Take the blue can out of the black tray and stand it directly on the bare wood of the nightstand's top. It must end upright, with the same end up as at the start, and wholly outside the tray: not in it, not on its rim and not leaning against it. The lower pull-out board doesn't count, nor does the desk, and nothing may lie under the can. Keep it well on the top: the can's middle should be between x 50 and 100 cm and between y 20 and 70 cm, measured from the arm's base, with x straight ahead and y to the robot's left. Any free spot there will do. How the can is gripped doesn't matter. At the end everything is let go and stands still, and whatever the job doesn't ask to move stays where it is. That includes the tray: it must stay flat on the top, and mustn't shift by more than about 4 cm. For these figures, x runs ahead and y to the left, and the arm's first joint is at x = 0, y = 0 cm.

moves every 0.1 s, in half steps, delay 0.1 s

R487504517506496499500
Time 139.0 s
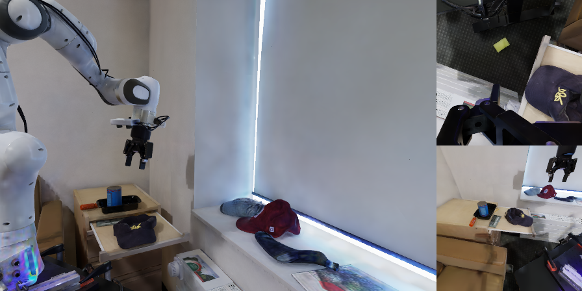C507 R424559510487597480423503564090e370449430

R472506536510492497500
R448512564519486495500
R427516585526482492500
R406522605532478492500
R396522614537476491500
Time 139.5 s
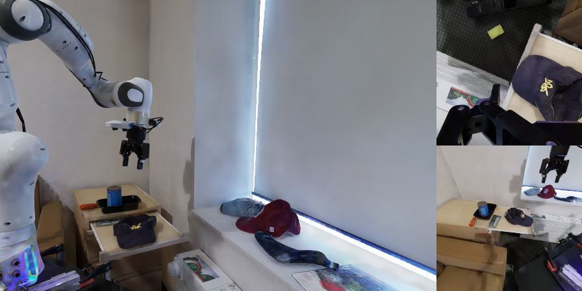C507 R418562521492599488419501558090e370449431

R391524621539474489500
R393526622540474491500
R397530623540472491500
R401536625539472492500
R405542629537472491500
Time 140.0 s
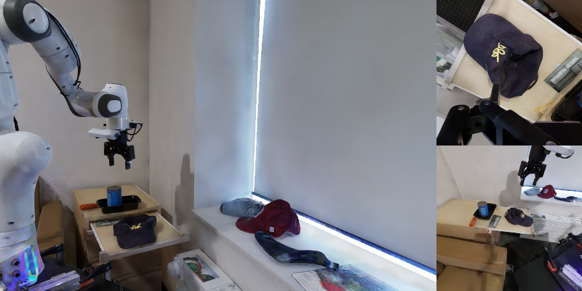C507 R398567545500599513409495542090e367449434

R407546633537472491500
R410552635537470491500
R414558638536470490500
R421564641537470488500
R426568648537470488500
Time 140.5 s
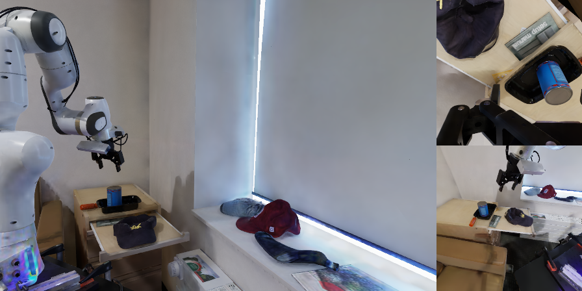C507 R379575569503592538403494523090e368452449

R433578653537472488500
R440586653537472488500
R455590643534476489500
R467588631529478489500
R484574606519486492500
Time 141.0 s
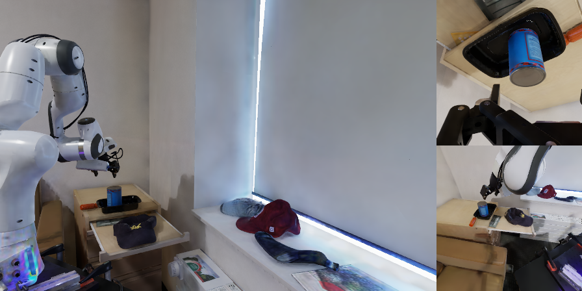C507 R366588592500581559400497504090e368464474

R497558586513490493500
R505532562508494493500
R507512541505496494500
R506498528504496495500
R504494518504496495500
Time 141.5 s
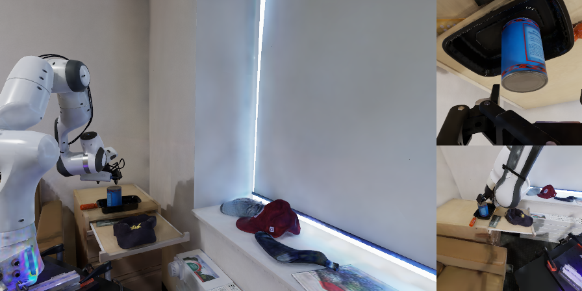C507 R364598603499577563400498500090e366475487

R505494514502496497500
R504496511
R505498509
R505500506
R503502502
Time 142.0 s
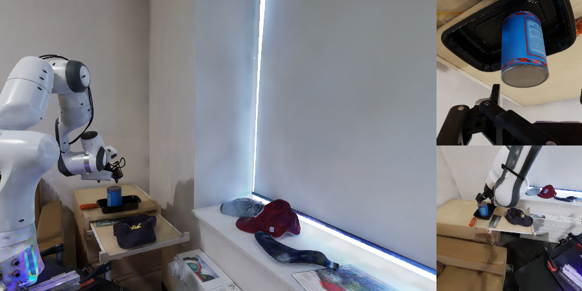C507 R364597605499577564400500499090e366476487

hold
hold
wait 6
R503512510
R507526523
R511544539
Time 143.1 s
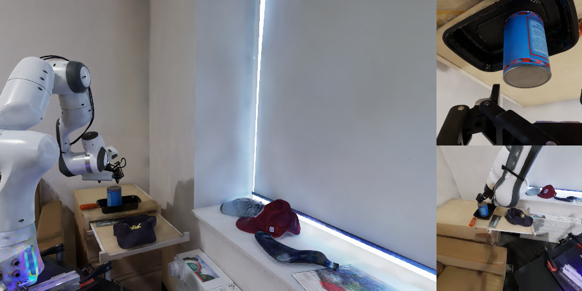C507 R365598605499577564400500498090e366477488

R511560551
R508570559
R501574564
R498566562
R494558556
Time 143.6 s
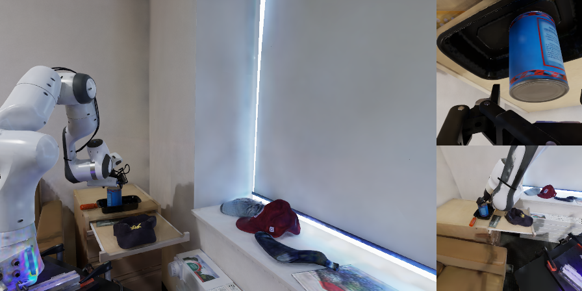C507 R367607613499577564400500498090e368486495

R496546545
R496536538
R498524526
R498514516
R498508509
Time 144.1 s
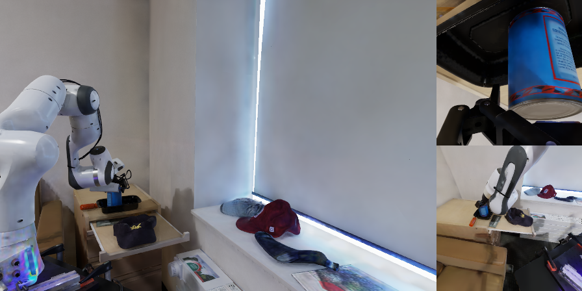C507 R367614619499576565400500498090e368495500

R498506503
R496506502
R497506500
R497504500
hold
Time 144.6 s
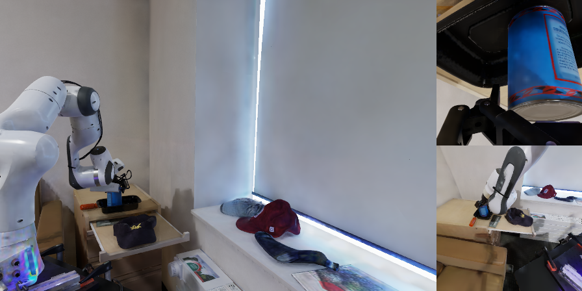C507 R366615620499576565400500498090e369496500

hold
hold
hold
R500500500500500500460
R500500500500500500460
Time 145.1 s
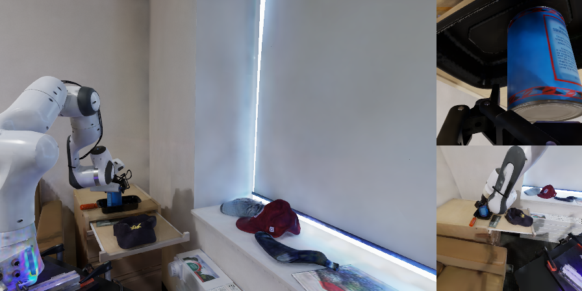C507 R366615620499577564400500498088e369496500

R500500500500500500460
R500500500500500500460
R503482500500500500460
R503462500500500500460
R503428500500500500460
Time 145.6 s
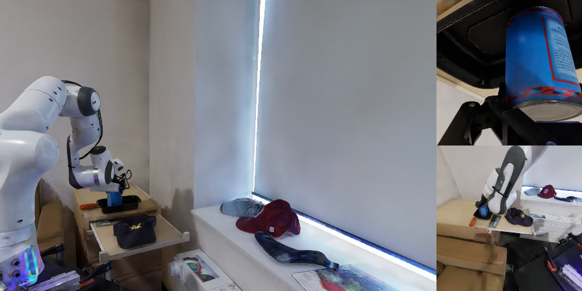C507 R366615620498577564400500498076e369495500

R501396498
R480370520501496498490
R460360535501494498490
R433388557501492498490
R414420578503490500490
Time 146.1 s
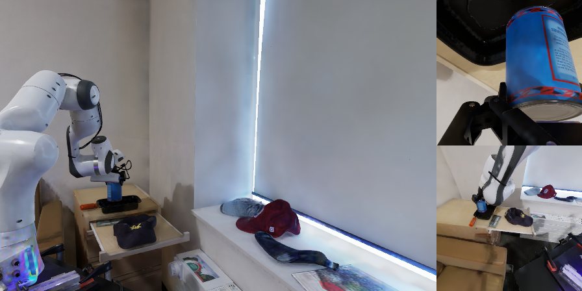C507 R364602624498578563400500497076e369490497

R405454596504490498490
R401476608506490499490
R405508616506492499490
R409532617507492501490
R435556597507494501490
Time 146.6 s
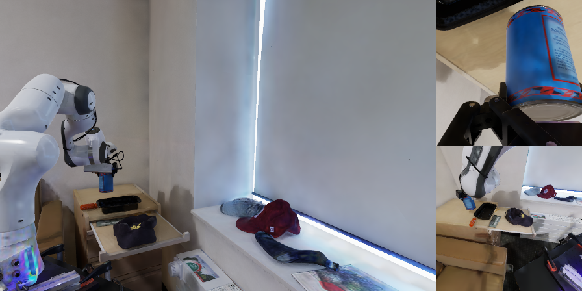C507 R347598638494579561400500490076e365495500

R457572575510494500490
R477570556510496500490
R488558541510498500490
R490532535510500500490
R487512533510500500490
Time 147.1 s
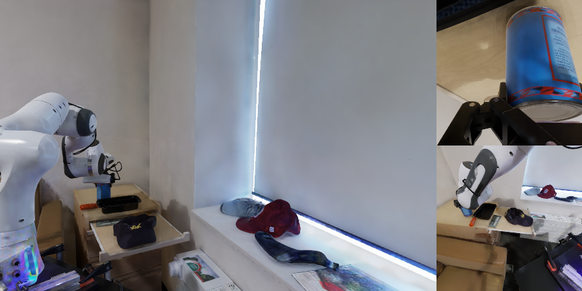C507 R341615645492580560401500488076e362514506

R488500526510500500490
R487504517508498499490
R487504513506498499490
R487504510
R487504507
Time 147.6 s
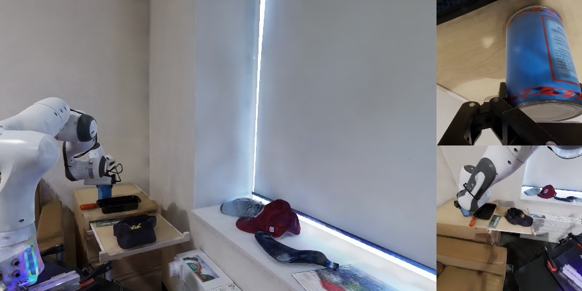C507 R342616648492578562401500488076e362518507

R486504505
R486504505
R486504505
R488504503
R489504501
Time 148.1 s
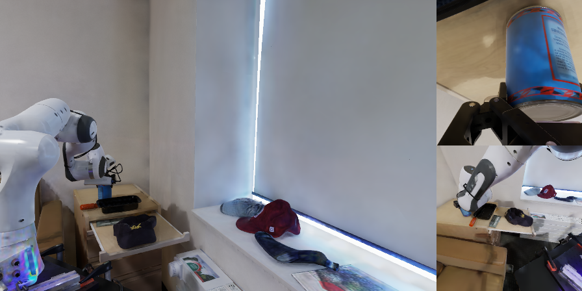C507 R341616649492577563401500488076e362519507

R493504499
hold
hold
R501504498
R501504498
R502504497
